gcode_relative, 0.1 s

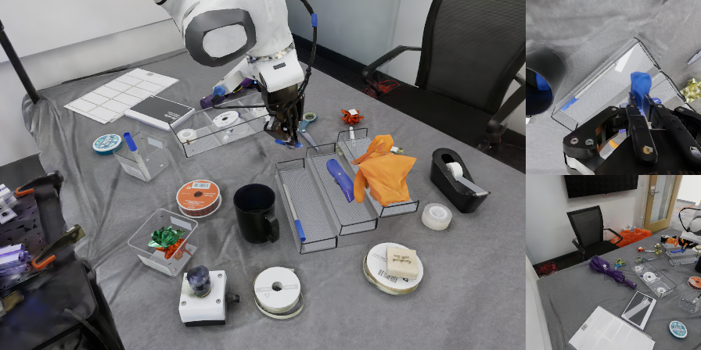R 658 -250 139, 16 -10 -98, 91 41 11, 15. Camera 273 -745 601, 39 64 -66, 82 -57 -6

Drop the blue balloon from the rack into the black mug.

G91 G1 X-12.9 Y-7.5 Z0.5 A-0.1 B0.0 C-1.5 S0.3
